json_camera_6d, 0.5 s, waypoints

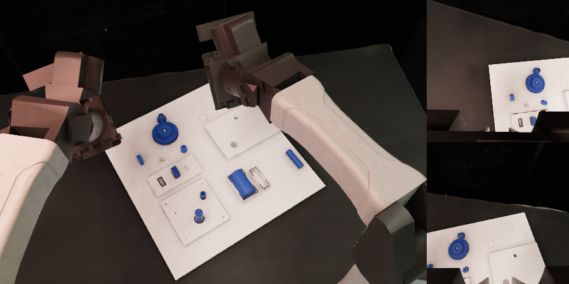R 26 -89 754, -24 -23 94, 94 -30 16, 31. L -199 8 700, -16 -5 99, 91 -40 12, 27. Camera 809, 0 -49 -87
{"right": {"position": [0.026, -0.089, 0.754], "rotation": [-0.244, -0.927, -0.285, 0.941, -0.298, 0.162], "gripper": 0.031}, "left": {"position": [-0.199, 0.008, 0.700], "rotation": [-0.393, -0.913, -0.109, 0.906, -0.405, 0.122], "gripper": 0.027}}

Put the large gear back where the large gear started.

{"right": {"position": [-0.100, -0.099, 0.839], "rotation": [-0.291, -0.927, -0.235, 0.921, -0.338, 0.193], "gripper": 0.030}, "left": {"position": [-0.319, 0.049, 0.645], "rotation": [-0.159, -0.925, -0.345, 0.967, -0.217, 0.135], "gripper": 0.026}}
